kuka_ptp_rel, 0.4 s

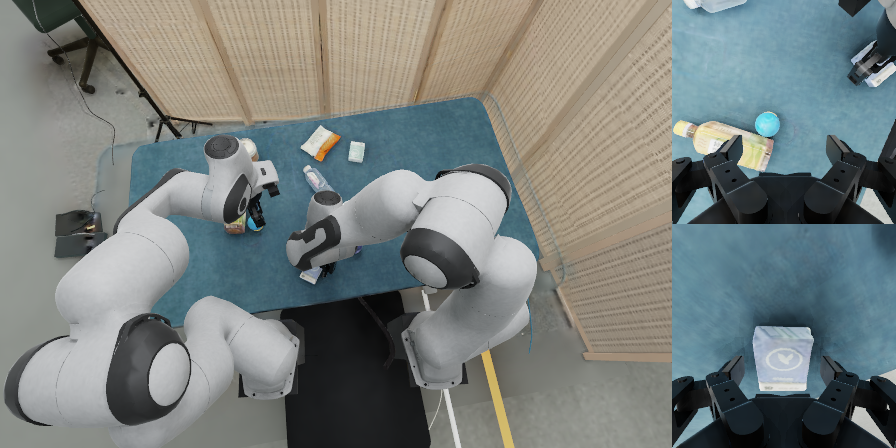R joints 21 18 29 -147 32 154 4, 221 109 25, -33 19 -92, -49 -87 0, 76. L joints -32 -28 35 -158 21 133 12, 365 255 192, 0 0 -100, -95 -32 1, 85. Camera -37 44 1114, 35 -2 -94, -5 -100 0

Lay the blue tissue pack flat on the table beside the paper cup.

R: PTP_REL {A1 0.33, A2 -0.25, A3 -0.04, A4 -0.30, A5 0.06, A6 0.53, A7 0.07}
R: GRIP(36.0)
L: GRIP(84.8)
